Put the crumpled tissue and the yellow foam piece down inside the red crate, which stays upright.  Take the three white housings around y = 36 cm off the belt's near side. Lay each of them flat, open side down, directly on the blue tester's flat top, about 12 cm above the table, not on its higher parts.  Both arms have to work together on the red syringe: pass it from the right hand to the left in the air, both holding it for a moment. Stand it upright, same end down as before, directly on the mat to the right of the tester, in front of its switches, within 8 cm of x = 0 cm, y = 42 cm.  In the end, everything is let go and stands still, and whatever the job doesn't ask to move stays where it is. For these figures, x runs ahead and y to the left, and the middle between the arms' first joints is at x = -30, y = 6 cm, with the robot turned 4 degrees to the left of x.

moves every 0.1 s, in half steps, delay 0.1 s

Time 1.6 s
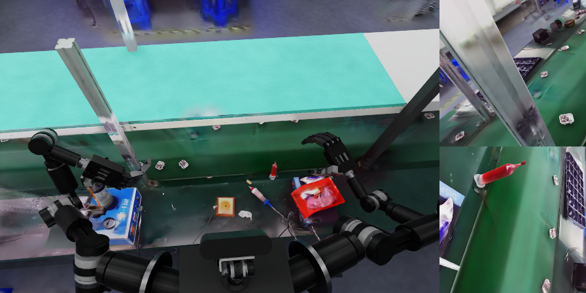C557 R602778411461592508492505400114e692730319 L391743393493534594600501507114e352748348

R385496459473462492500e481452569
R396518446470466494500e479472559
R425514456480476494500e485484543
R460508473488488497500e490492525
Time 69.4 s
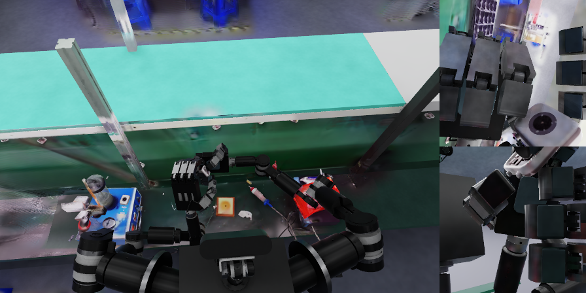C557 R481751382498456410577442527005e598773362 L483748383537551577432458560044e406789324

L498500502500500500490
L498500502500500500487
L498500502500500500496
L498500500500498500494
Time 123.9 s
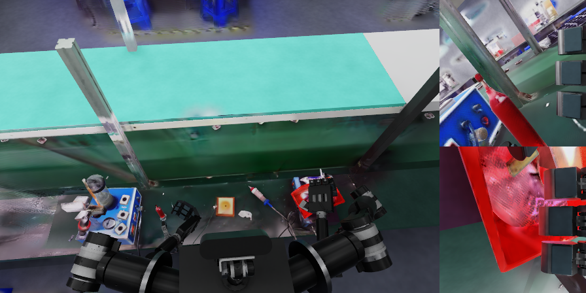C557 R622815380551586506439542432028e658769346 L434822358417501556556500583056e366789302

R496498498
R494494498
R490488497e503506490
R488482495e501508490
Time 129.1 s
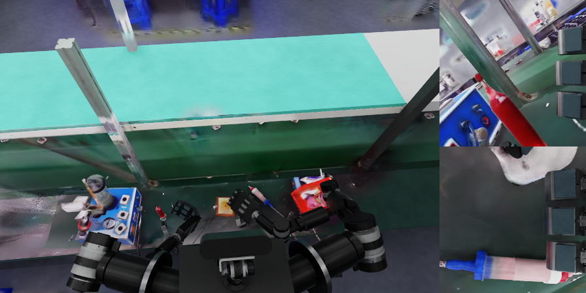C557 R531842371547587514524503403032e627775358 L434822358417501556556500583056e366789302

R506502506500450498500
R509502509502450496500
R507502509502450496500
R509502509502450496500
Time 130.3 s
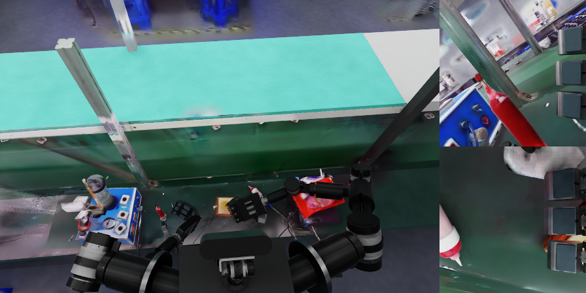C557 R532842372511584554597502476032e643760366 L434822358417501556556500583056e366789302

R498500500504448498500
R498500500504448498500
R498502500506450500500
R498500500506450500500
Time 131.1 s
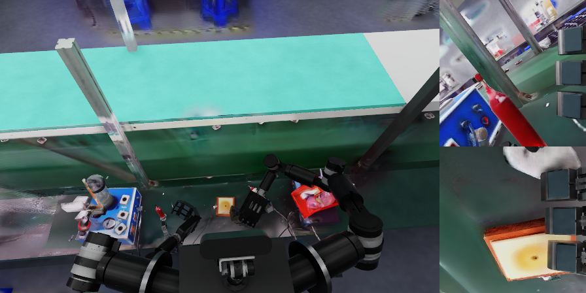C557 R531841371469580552588503548032e614759373 L434822358417501556556500583056e366789302

R500496498502482500510
R502494500500492498510
R502486502500498500509
R502478502500500500505
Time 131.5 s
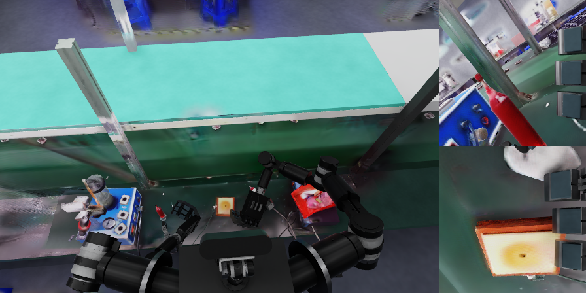C557 R532840372463579550581502558045e609757374 L434822358417501556556500583056e366789302

R500470500500510502500
R500464500498518504500
R502470504495534508500e586488503
R500478504495548510500e603492494
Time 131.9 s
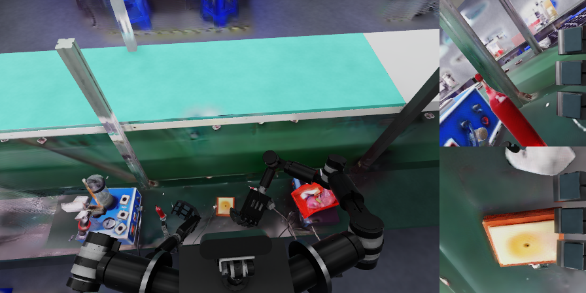C557 R532835372467579552587504550047e617756375 L434822358417501556556500583056e366789302

R502486504491556509500
R502488504489558511500
R502492504489558511500
R500494502489558509500
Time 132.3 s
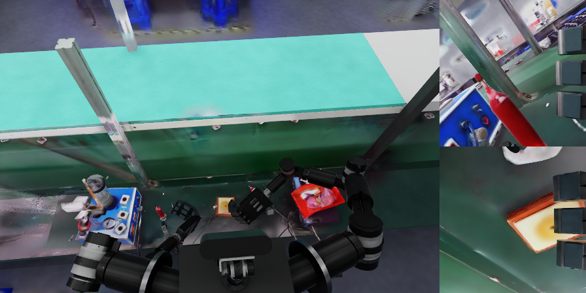C557 R531831373485580558599514507047e639756369 L434822358417501556556500583056e366789302

R498498502485558509500
R498500504485556509500
R498504502483556507500
R498504500482556505500
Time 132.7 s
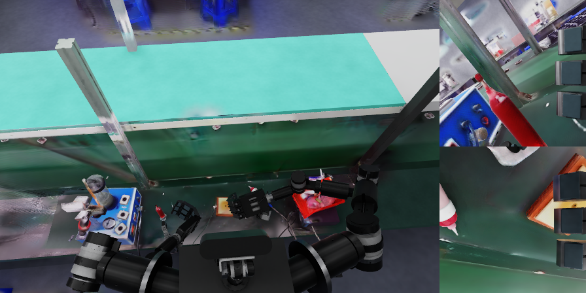C557 R530830374502585552591519464047e650760362 L434822358417501556556500583056e366789302

R502504500480554500500
R504504500480550496500
R508498503481546492500
R510494503481544490500
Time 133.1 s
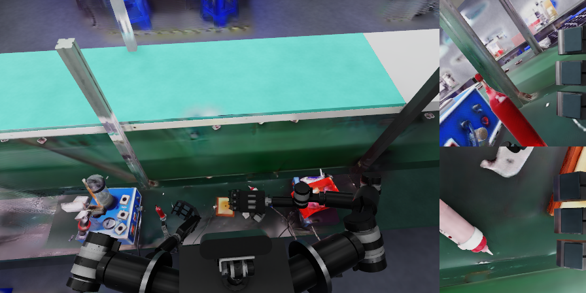C557 R530831374518591538574512434047e653763357 L434822358417501556556500583056e366789302

R503488516481544488500
R498486528479544488500
R488482547479546486500e442510526
R479480559481550487500
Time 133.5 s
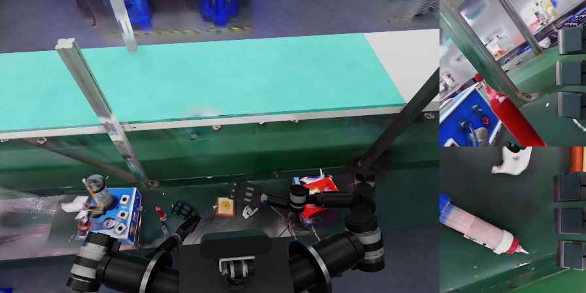C557 R531828379535592515549496413046e646764361 L434822358417501556556500583056e366789302

R476484554483554489506
R478488552489554489506
R485492543495554490500
R489496533501556490500
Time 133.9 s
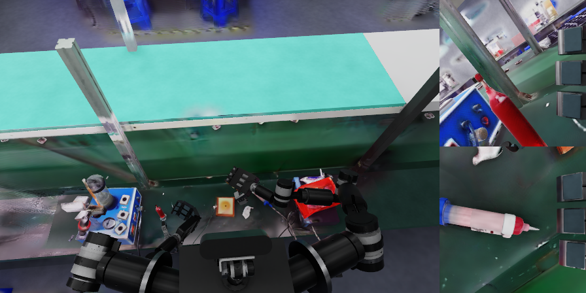C557 R527825392544589487505484402052e625772362 L434822358417501556556500583056e366789302

R493502517508556495505
R496506504514556497505
R499510490518556499500
R500510478522554504500e409536433
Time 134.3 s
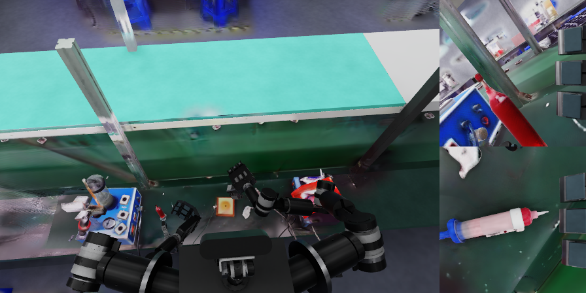C557 R527826395540589478469491406056e607780354 L434822358417501556556500583056e366789302

R501514466525552508500e415530425
R499514460527550508500
R500514450527550510500
R498514444527550514500
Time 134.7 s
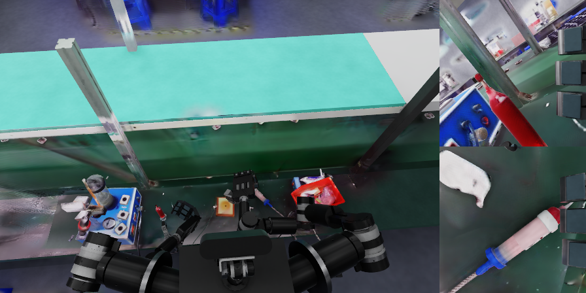C557 R528830387524596483431505428056e587786336 L434822358417501556556500583056e366789302

R498514444525544516500
R498512448523540516500
R499508460515530511500
R498506470510520507500
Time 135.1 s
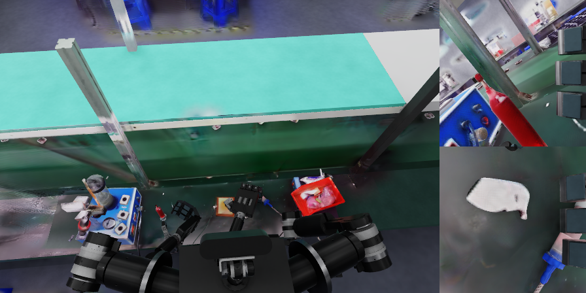C557 R528833377511599493414506450056e574785322 L434822358417501556556500583056e366789302

R499504486506508504500
R498500496
hold
hold
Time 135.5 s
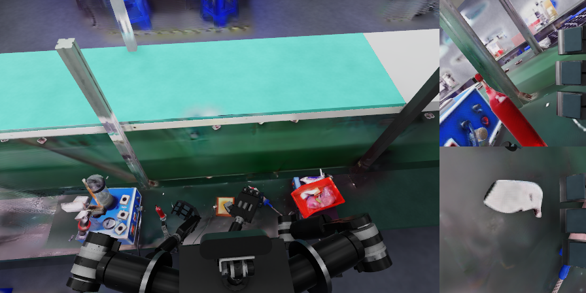C557 R527833375507600496411505455056e569783318 L434822358417501556556500583056e366789302

hold
R513498493494504498500
R521496488488508495500
R528504476481512490506
R533512464475516486506
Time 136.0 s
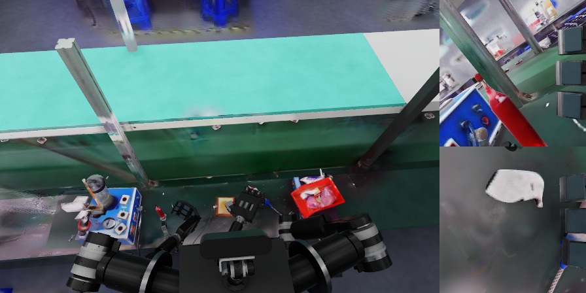C557 R531833372512598487409506459061e569783318 L434822358417501556556500583056e366789302

R523522464477512488500
R511530467483508491500
R506532478490504495500
R501526490
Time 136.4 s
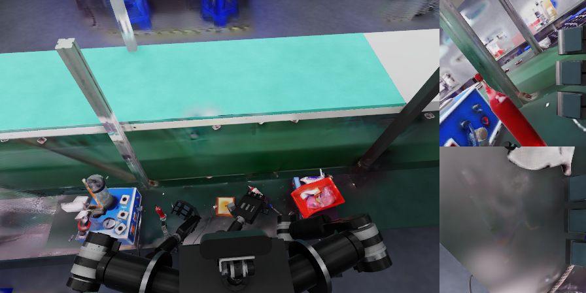C557 R535839366517595474407507465061e567782317 L434822358417501556556500583056e366789302

R500518496
R500510498
R498504500e493494508
Re495494508
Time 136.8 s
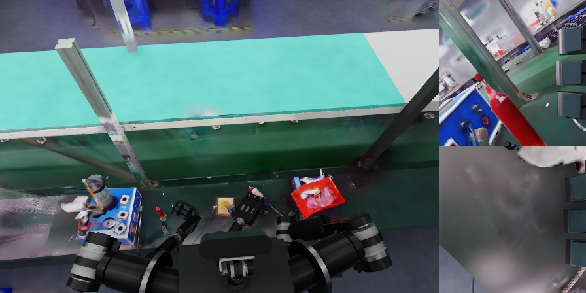C557 R535841365517595474407508465061e566781316 L434822358417501556556500583056e366789302

hold
hold
hold
R500502504
R500504506
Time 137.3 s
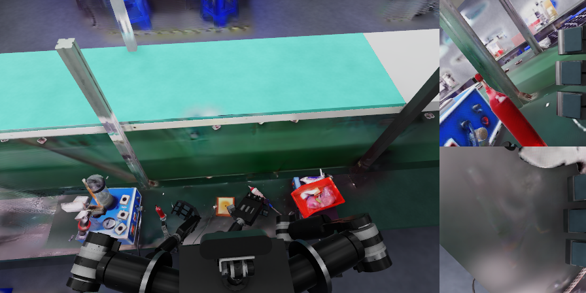C557 R535841366517595474407507465061e565781317 L434822358417501556556500583056e366789302

R499506510498500498491
R499506514498500498491
R499504516500500500495
R499504516500500500492
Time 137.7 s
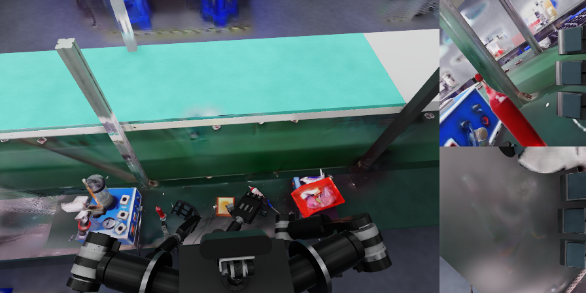C557 R534842368517595473407507465041e564780318 L434822358417501556556500583056e366789302

R501504512500496500500
R501504508500492500500
R500504504500482500500
R498502500500472500500
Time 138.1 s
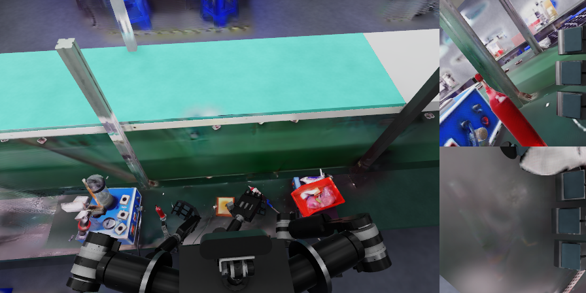C557 R534842370519595475408507460043e567782319 L434822358417501556556500583056e366789302

R500504498500464500500
R500504498500460500500
R500502500500458500500
R500504498500458500500
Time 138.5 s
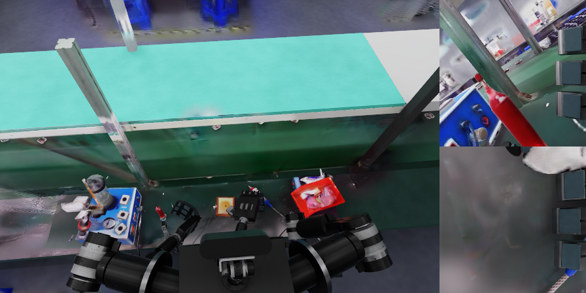C557 R533842370525595480422507438043e582789323 L434822358417501556556500583056e366789302

R500504498500458498500e573510546
R500502500500458498500e570504552
R502502502500458500500
R504504502500458500500
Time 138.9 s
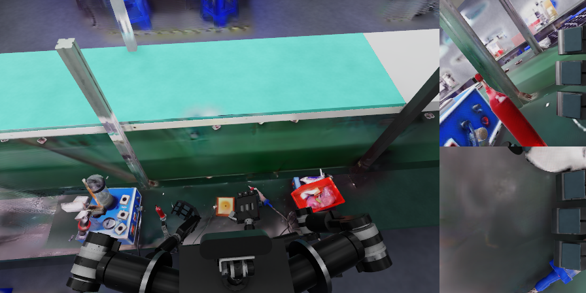C557 R532842370529595489445507417043e597791331 L434822358417501556556500583056e366789302

R506504504500458498500
R508502505500458498500
R508502505500458498500
R506502504500458498500
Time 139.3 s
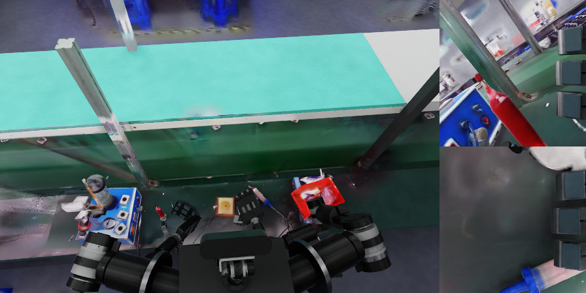C557 R532842370531595499474507404044e613788342 L434822358417501556556500583056e366789302

R506502506500460498500
R508504507500464498500
R506502504500472498500
R506502504500480498500
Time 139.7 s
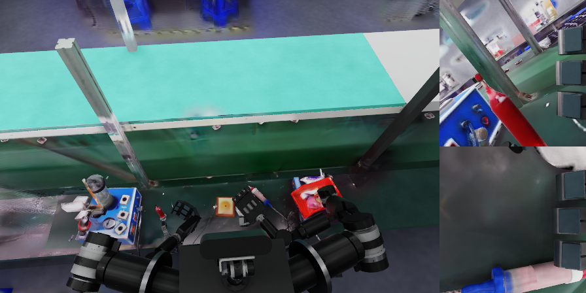C557 R532842371530595507501507400044e625781352 L434822358417501556556500583056e366789302

R504502502500490498500
R504502500
hold
hold
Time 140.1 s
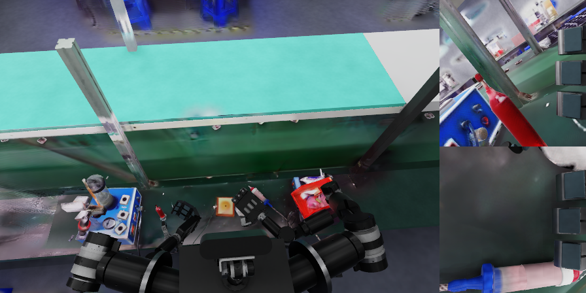C557 R532842371530595509508507401044e628779355 L434822358417501556556500583056e366789302

R504494502
R504486502
R502480502500504504500
R498476504499506508500
R493482508501510514516
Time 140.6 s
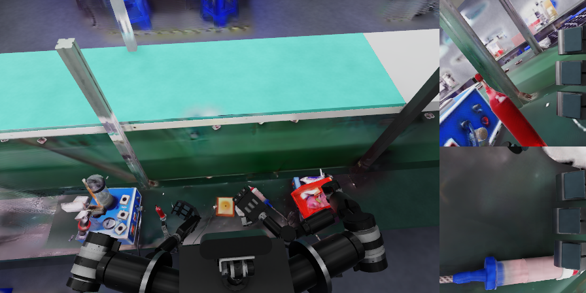C557 R533839372529595508506507400044e628779354 L434822358417501556556500583056e366789302

R487488507500514520516
R486496505498516522518
R484498505498518522513
R486502505501516518515
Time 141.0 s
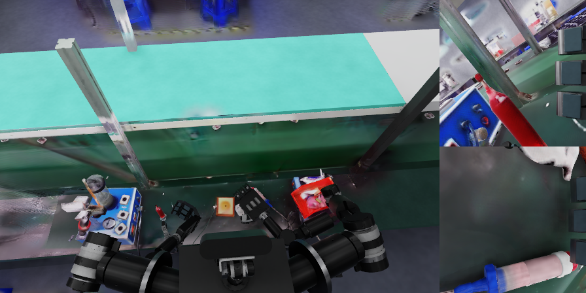C557 R530838373514599505493506400074e627782351 L434822358417501556556500583056e366789302

R488506503499512516510
R494514502499506510500
R498520500500504504500
R498520500
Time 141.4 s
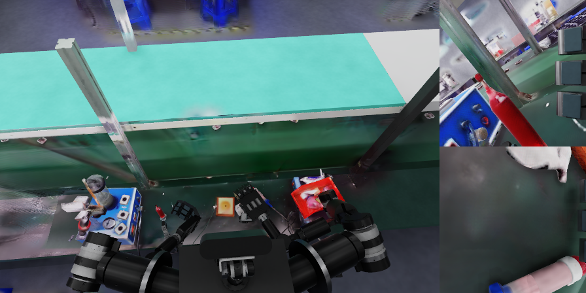C557 R529840374507600504487505401083e625785347 L434822358417501556556500583056e366789302

R498518500
R498512502502500500494
R498506504502500500494
R498504506500500498493
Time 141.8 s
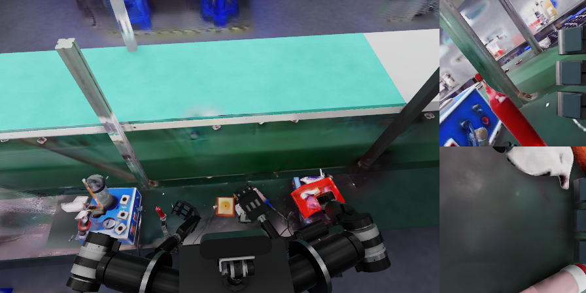C557 R527841374503600504486505401078e624786345 L434822358417501556556500583056e366789302

R497504508500500498491
R498508506498500498496
R498502502500498498493
R504502498500496498500
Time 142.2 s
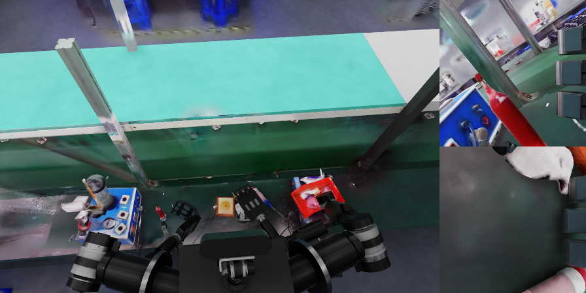C557 R526842375504600504487505401062e624785346 L434822358417501556556500583056e366789302

R508502497500496498500
R513502491500488498500
R513502485500482498500
R515502487500476498500
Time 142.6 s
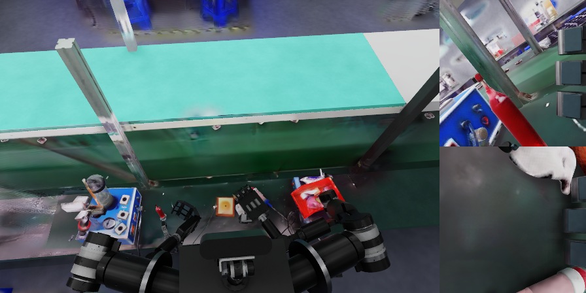C557 R528842373504600505495505400061e628783349 L434822358417501556556500583056e366789302

R515500487500472500500
R515502491502470498500
R512502495502468498500
R510500497500468498500
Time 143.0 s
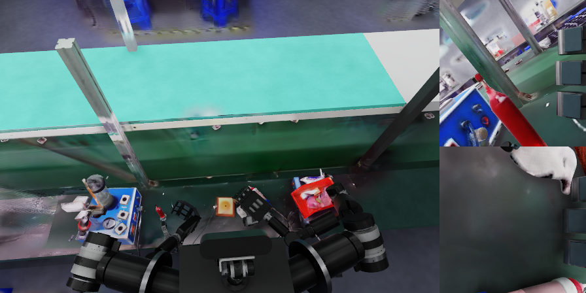C557 R529842371503600506514505401061e635777354 L434822358417501556556500583056e366789302

R512502499500470498500
R508502499502478500500
R504500500502484500500
R502500500500492498500
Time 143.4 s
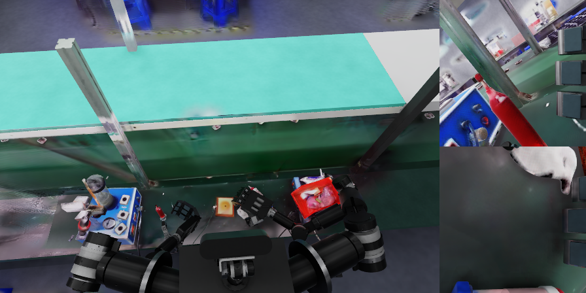C557 R531842370502600507534506406061e641770359 L434822358417501556556500583056e366789302

hold
hold
hold
hold
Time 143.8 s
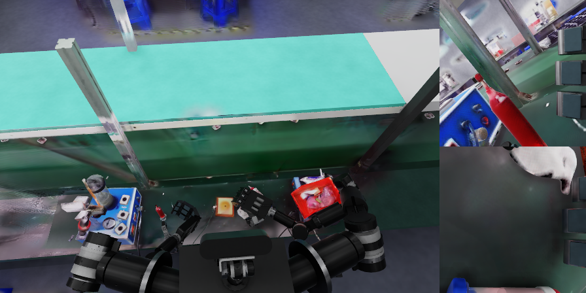C557 R531842370502600507535505406061e641769360 L434822358417501556556500583056e366789302

R502500500
R504500498
R508498499500500500512
R510498499500500500512
R512494499502500500511
R512488497502500500508
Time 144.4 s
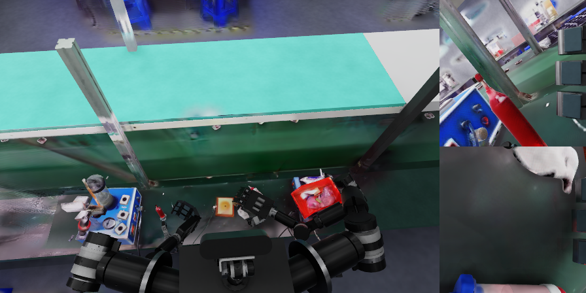C557 R533841369503600507535506406078e643768360 L434822358417501556556500583056e366789302

R510478499
R508470499498504500500
R500470500500516500500
R494474500500526500500
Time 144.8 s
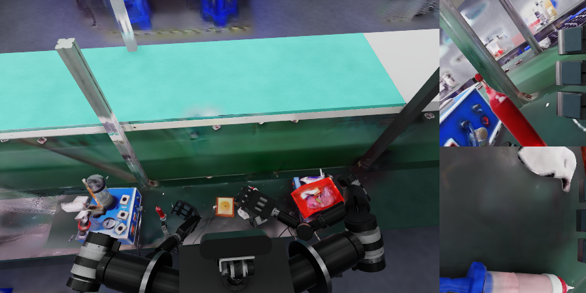C557 R535837369504600508532506405081e644768359 L434822358417501556556500583056e366789302

R482484495498540502488
R476492494498550500488
R475496488496556502493
R473496490496558502490
